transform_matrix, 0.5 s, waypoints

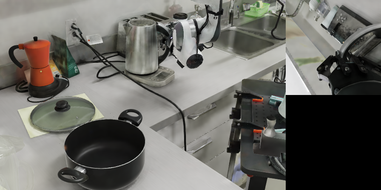R 540 -426 192, 48 -88 -1, 67 37 -65, 33. Camera 276 1111 751, 21 -84 -50, -97 -24 0
matrix: -0.569 0.668 0.479 0.540 -0.304 0.370 -0.878 -0.426 -0.764 -0.646 -0.007 0.192; gripper: 0.033

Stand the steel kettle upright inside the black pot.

matrix: -0.568 0.664 0.487 0.539 -0.308 0.377 -0.874 -0.419 -0.763 -0.646 -0.009 0.257; gripper: 0.000
